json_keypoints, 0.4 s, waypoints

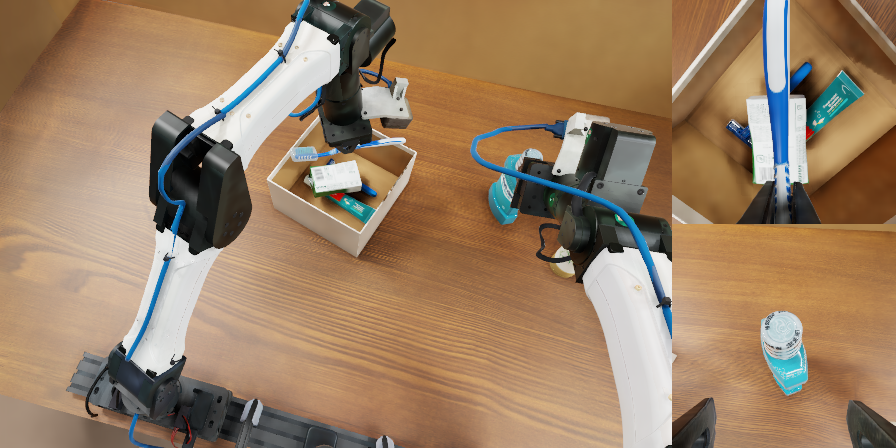R 408 -214 217, 70 7 -71, 9 -100 0, 66. L 432 79 148, 4 -10 -99, -89 -46 1, 11. Camera -17 -22 823, 41 11 -90, 27 -96 1
{"right": {"points": [323.3, -222.1, 302.0, 403.8, -171.3, 217.3, 411.7, -256.5, 217.0]}, "left": {"points": [426.7, 91.9, 267.1, 417.9, 72.4, 148.0, 445.1, 86.3, 147.6]}}

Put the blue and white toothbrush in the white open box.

{"right": {"points": [370.6, -217.4, 272.4, 451.1, -166.5, 187.8, 459.1, -251.8, 187.4]}, "left": {"points": [430.4, 85.3, 228.7, 419.4, 70.8, 109.6, 437.0, 80.2, 108.5]}}
